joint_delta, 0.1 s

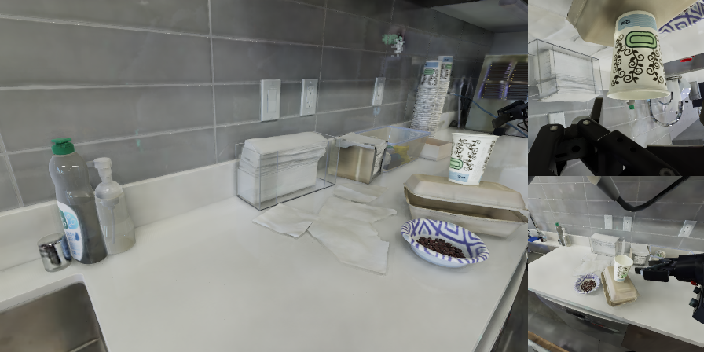R joints -28 32 -49 -95 60 61 -137, 367 -372 231, 40 78 -47, -84 52 15, 89. Camera 230 488 345, 72 -59 -36, -63 -78 2

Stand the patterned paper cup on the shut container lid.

done
